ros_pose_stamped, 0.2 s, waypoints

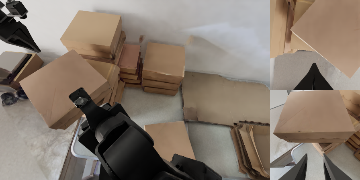R 323 132 384, 56 59 -58, 72 -69 0, 29. L 527 345 424, -8 -44 -89, -99 10 4, 0. Base. Camera 218 25 692, 50 0 -86, 0 -100 0
right_pose: {position: {x: 0.3231, y: 0.1323, z: 0.3840}, orientation: {x: -0.818, y: -0.348, z: -0.421, w: 0.179}}
right_gripper: {position: 0.0286}
left_pose: {position: {x: 0.5271, y: 0.3452, z: 0.4237}, orientation: {x: 0.655, y: -0.720, z: 0.142, w: 0.183}}
left_gripper: {position: 0.0000}
base: {forward: 0.0000, left: 0.0000, turn_left: 0.000}

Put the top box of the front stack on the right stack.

right_pose: {position: {x: 0.3246, y: 0.1358, z: 0.3843}, orientation: {x: -0.820, y: -0.344, z: -0.422, w: 0.177}}
right_gripper: {position: 0.0300}
left_pose: {position: {x: 0.5271, y: 0.3489, z: 0.4202}, orientation: {x: 0.655, y: -0.719, z: 0.141, w: 0.183}}
base: {forward: -0.0001, left: -0.0002, turn_left: -0.001}
